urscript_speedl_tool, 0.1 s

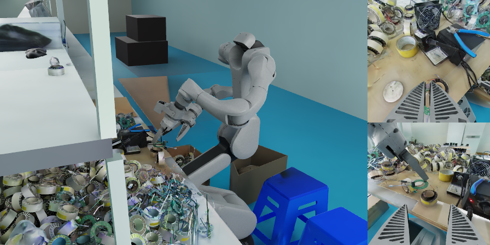R -69 736 1805, -62 47 -63, -72 0 70, 99. L -148 720 1698, -52 84 19, 33 -1 94, 10. Camera 816, 0 34 94, 100 0 0

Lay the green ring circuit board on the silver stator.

speedl(in_tool([0.000, 0.000, 0.000, 0.00, 0.00, 0.00]), a=5) # right
rq_move(42) # right
speedl(in_tool([0.029, 0.037, 0.022, 0.07, -0.01, -0.07]), a=5) # left
rq_move(243) # left
